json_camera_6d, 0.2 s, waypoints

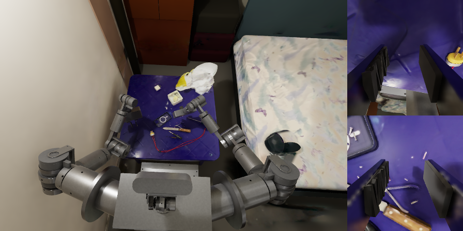R 59 -5 1421, -17 17 97, 94 -28 21, 34. L -310 77 1376, 9 65 75, 95 -28 13, 30. Camera 1398, 1 -40 -92
{"right": {"position": [0.059, -0.005, 1.421], "rotation": [-0.306, -0.945, 0.112, 0.937, -0.279, 0.209], "gripper": 0.034}, "left": {"position": [-0.310, 0.077, 1.376], "rotation": [-0.293, -0.704, 0.647, 0.952, -0.277, 0.130], "gripper": 0.030}}

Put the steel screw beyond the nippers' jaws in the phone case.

{"right": {"position": [0.094, -0.003, 1.401], "rotation": [-0.298, -0.941, 0.158, 0.949, -0.274, 0.155], "gripper": 0.034}, "left": {"position": [-0.310, 0.077, 1.376], "rotation": [-0.293, -0.704, 0.647, 0.952, -0.277, 0.129], "gripper": 0.030}}
